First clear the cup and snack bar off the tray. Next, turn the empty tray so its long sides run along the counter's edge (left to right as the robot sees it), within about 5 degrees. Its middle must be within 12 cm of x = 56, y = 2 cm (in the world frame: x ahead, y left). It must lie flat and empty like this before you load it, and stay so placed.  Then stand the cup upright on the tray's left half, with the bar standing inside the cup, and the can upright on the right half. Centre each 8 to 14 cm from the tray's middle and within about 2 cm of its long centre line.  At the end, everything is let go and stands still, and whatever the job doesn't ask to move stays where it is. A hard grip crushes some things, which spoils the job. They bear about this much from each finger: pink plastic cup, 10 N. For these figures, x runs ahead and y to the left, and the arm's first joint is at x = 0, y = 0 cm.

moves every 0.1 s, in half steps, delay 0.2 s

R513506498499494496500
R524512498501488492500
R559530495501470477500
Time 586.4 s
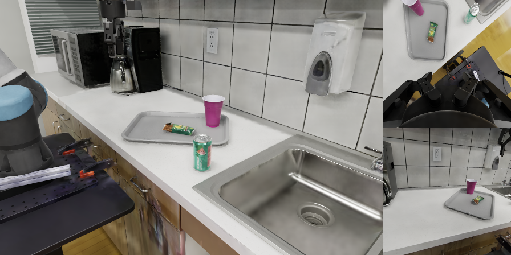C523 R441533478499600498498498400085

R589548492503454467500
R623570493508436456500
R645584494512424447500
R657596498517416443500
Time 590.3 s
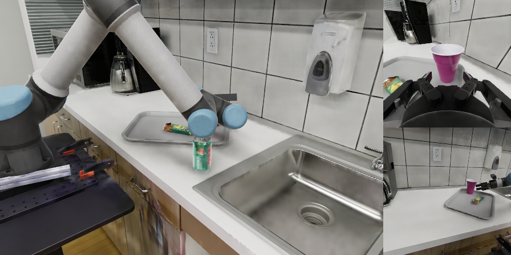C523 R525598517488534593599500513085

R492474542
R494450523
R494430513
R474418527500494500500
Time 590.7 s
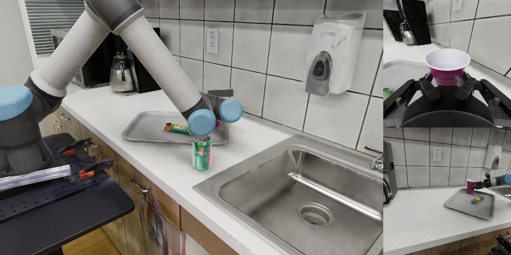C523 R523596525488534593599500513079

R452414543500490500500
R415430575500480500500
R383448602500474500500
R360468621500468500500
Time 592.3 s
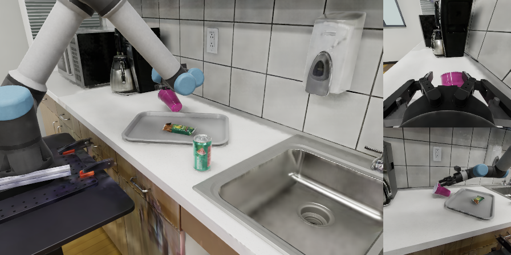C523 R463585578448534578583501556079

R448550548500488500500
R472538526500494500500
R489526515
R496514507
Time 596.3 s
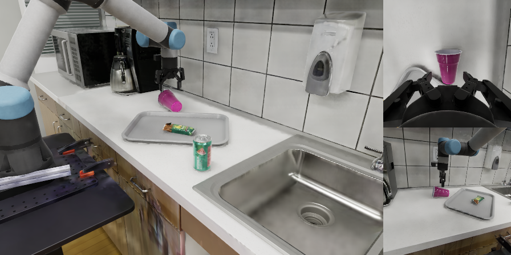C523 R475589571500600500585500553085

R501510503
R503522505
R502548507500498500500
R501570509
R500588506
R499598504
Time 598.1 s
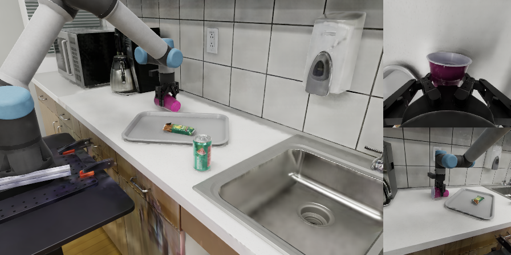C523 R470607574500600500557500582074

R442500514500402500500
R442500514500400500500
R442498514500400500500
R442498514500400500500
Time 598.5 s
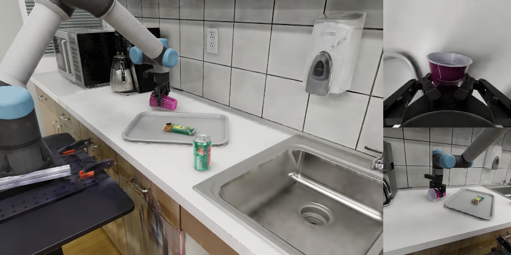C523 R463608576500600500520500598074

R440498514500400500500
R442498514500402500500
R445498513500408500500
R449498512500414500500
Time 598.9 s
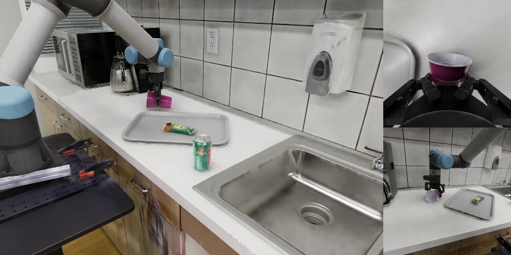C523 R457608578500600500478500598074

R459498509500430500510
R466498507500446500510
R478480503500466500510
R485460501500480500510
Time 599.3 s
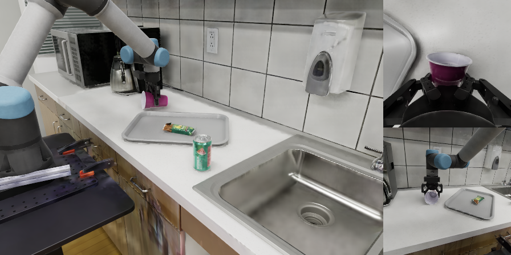C523 R451608579500600499447500585075

R490414499500490500500
R494374500
R496368501
R497374501
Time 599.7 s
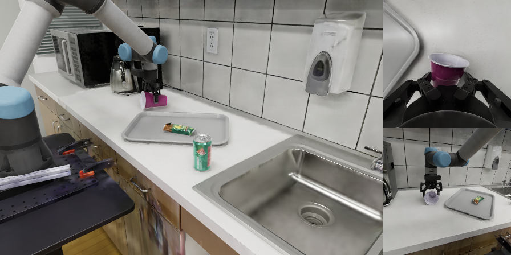C523 R450602579500600499440500580084

R497408501
R497440501
R497464501
R497480501
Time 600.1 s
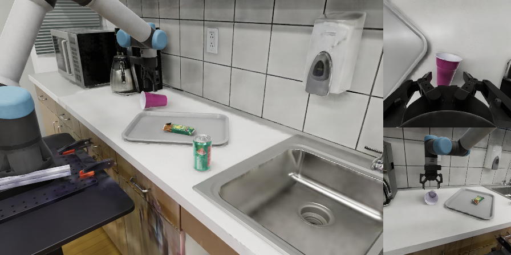C523 R450589579499600499440500580084

R497488501
R499496502
hold
R500504500
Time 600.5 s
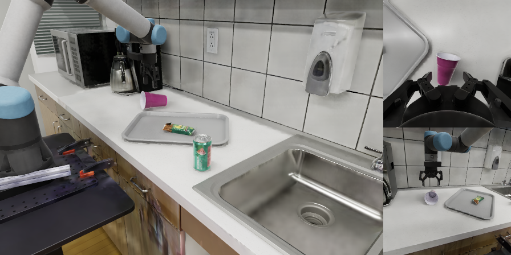C523 R449586580500600499440500580084

R500506500
R500506500
R501506498
R501506498
R499506497
R499506497
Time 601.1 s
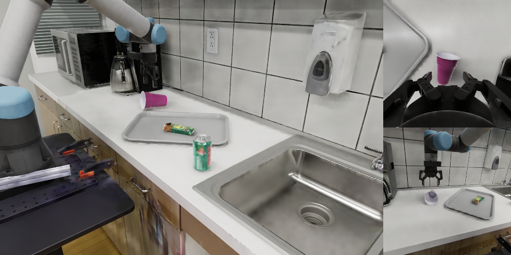C523 R450585580500600500440500580084

R499506497
R501504498
hold
hold
hold
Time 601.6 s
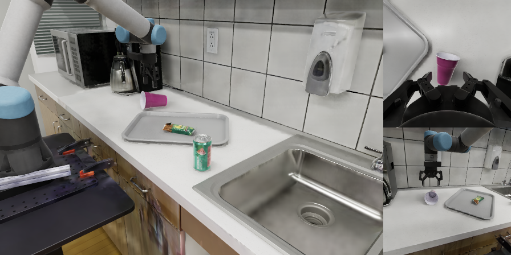C523 R449586580500600500440500580084

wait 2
R498492499506506502460
R494486498509514505460
R487468494520538511460
R480452491530558517490
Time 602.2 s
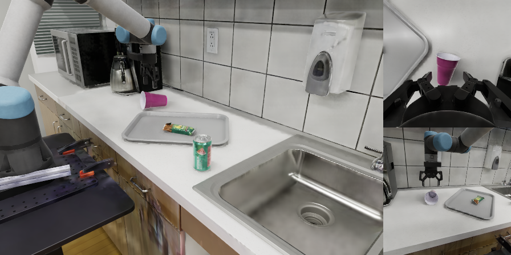C523 R449586579499600500441500581084

R470440488544580519464
R467434485555596519479
R463438483563606515487
R462442483566610510488
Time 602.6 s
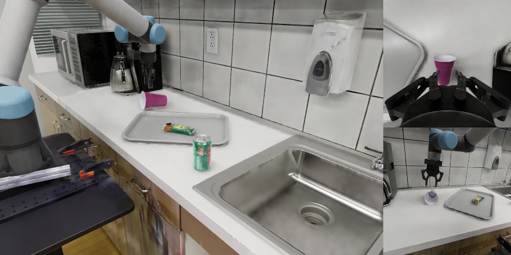C523 R447582578495599514463485592044

R462456481569612502500
R461466478571614495500
R462482476570614486500
R462492476570616480500
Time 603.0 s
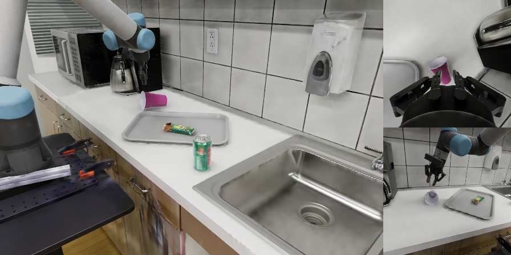C523 R443577576505591540508460591032

R460506474567614470500
R461518472563614462500
R461532472557610458500
R463542471551604456500
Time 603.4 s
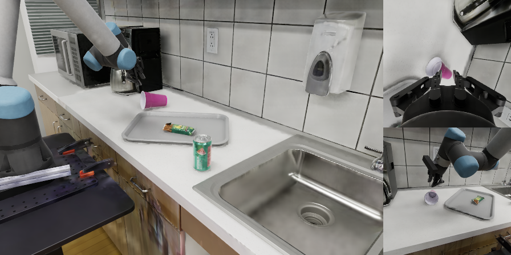C523 R439577574537576553540436565032

R469540475538584462500
R472534478530566468500
R480522485520544479500
R485512493513526487500
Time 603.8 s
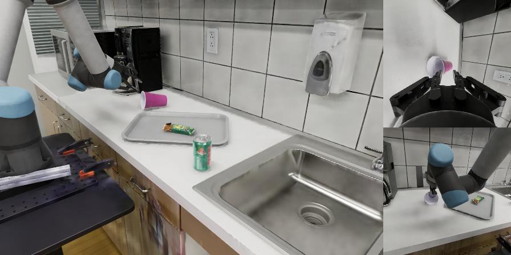C523 R436583571569558543548419533032

R492504497507514492500
R495500503504506495500
R497496503
R496496505
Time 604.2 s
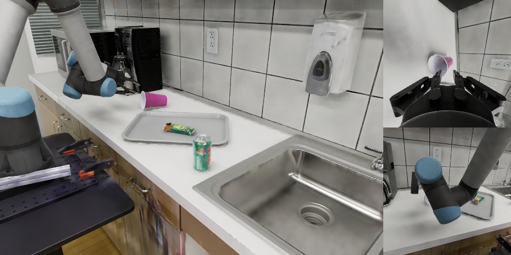C523 R434585569576553538547415524032

R497496503
R499496504
hold
hold
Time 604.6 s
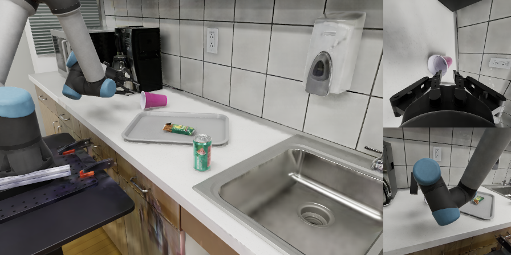C523 R434584569577552538546414523032

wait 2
R509506505
R518512508
R532522517
R545532522
R556538528501502498500
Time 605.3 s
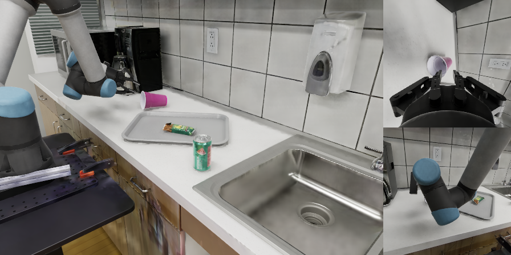C523 R435585571577551538546414523032

R561542531
R558540528503502497480
R552536526501502498480
R538526517501500498480
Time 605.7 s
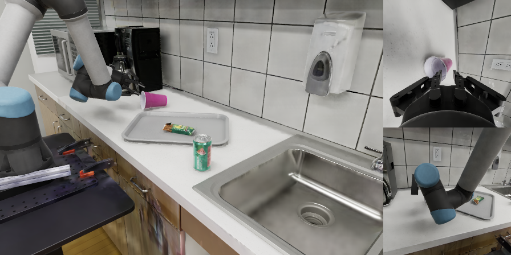C523 R441589574577551538545414523032

R526518511
R519508506499500504500
R515500505495500509500
R521490507491500520500
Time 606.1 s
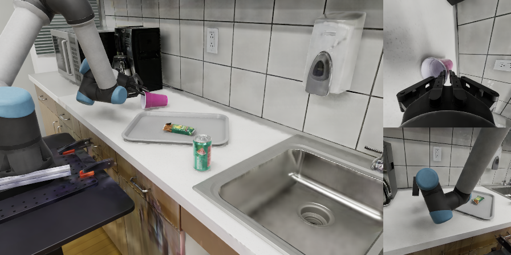C523 R445592576578550538545413522012

R527478509485502531500
R535468514480502540500
R541462516478502547500
R547462518476502553500
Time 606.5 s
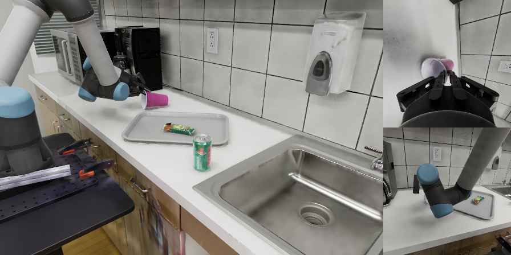C523 R448591578573559536552419526012

R549462519475502555500
R550464519472502556500
R552466520472502556500
R554470521472500556500
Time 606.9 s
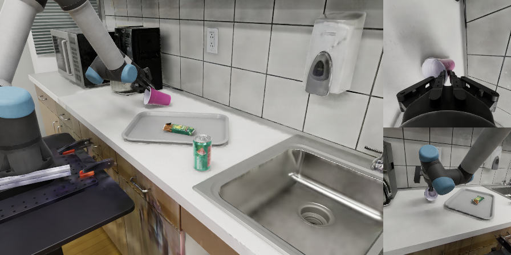C523 R453587580558576529568435534012

R556474521472500556500
R556478521472500556500
R556484521472502556500
R556490521472502556500
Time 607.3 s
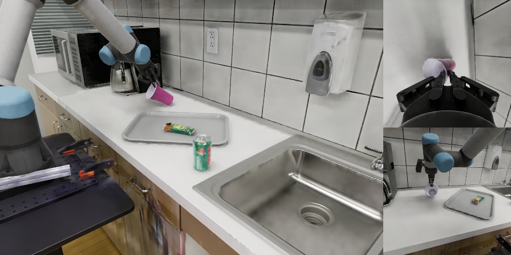C523 R460584584539590519581457540012

R558496522472502558500
R558502522472502558500
R556506521472500558500
R557512519473500554500
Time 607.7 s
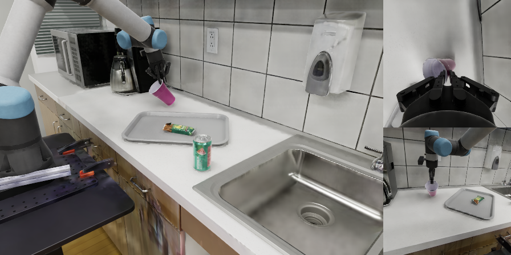C523 R466582587517598508588481543012

R555516519474500552500
R558520522480500542500
R562522523483502532500
R554520521488502521500
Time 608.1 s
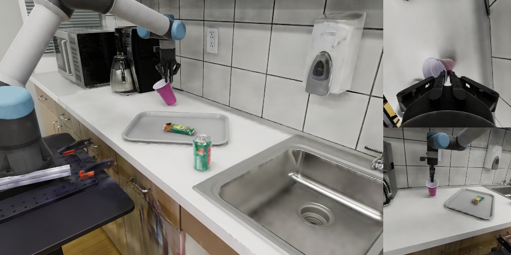C523 R473583590495600498589505544012

R549516519494502513500
R534512512496500507524
R521510505499500504524
R513506500499500502524
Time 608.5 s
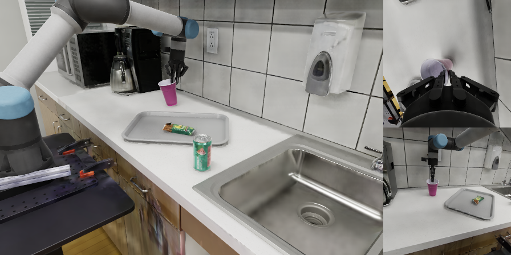C523 R480584593487599494589515543012

R507506498499500502523
R505504497499500502508
R503504497
R503504497
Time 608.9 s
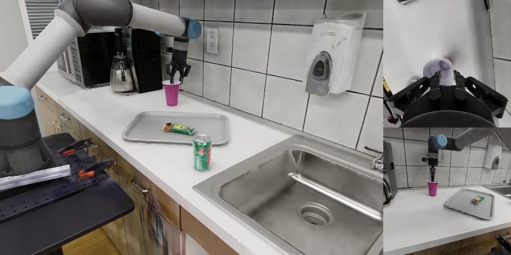C523 R481585594486599494589515544036

hold
hold
hold
hold
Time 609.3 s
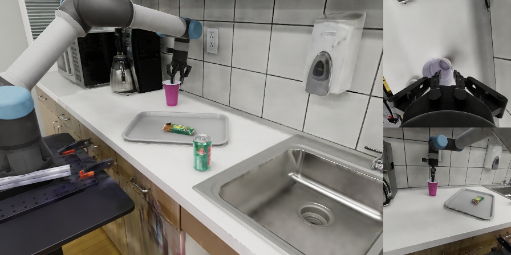C523 R481585593486599493589516544036

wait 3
R499486502
R501472503
R503444503
R507420504
R507414504
R507414504
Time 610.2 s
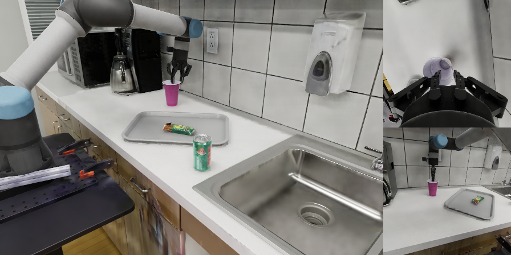C523 R482582593485599493589516543036

R505434504
R504454501
R504470501
R502480501
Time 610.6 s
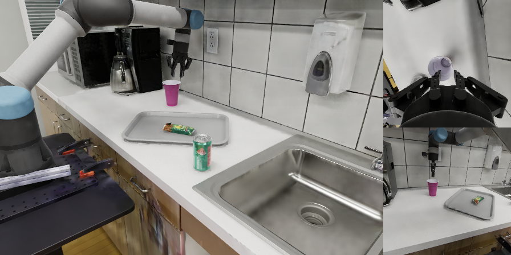C523 R482574594485599493589516543036

R502484501
R502486501
R500488500
R501492498
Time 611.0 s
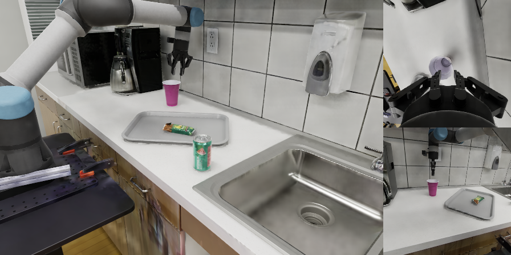C523 R482573594485599493589516543036

R501496498
hold
hold
R500504500
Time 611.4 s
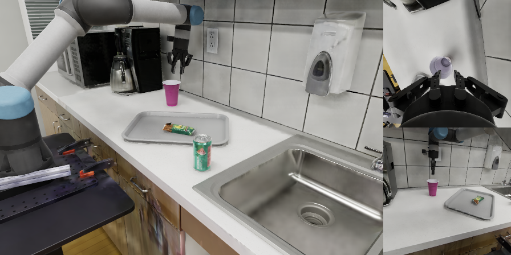C523 R483571594486599494589516544036

R500506500
R500506500
R500506500
R500506500
R500504500
R500504500
R502508488496508499540
R504510476495516496540
R509518442489540494540
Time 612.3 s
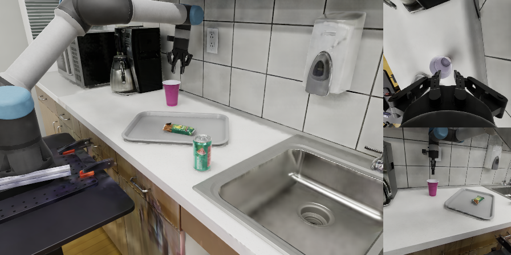C523 R483571594486599493589516543036

R515522412486560491540
R522526381480584489533
R527530359477598488518
R528532343472608490509
